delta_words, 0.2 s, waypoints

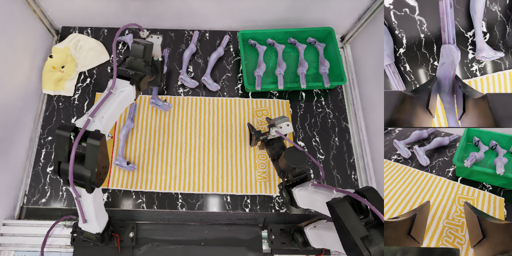R 225 819 282, -30 14 94, 95 -5 31, 60. L -113 833 455, 22 75 62, 97 -11 -21, 27. Camera 911, 1 95 31, 100 -1 0

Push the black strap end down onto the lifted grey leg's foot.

R left 29 up 11 near 2 tipaway 3 ccw 7 tipright 1 close 13 L right 11 up 28 near 32 tipaway 3 cw 5 tipright 3 close 27
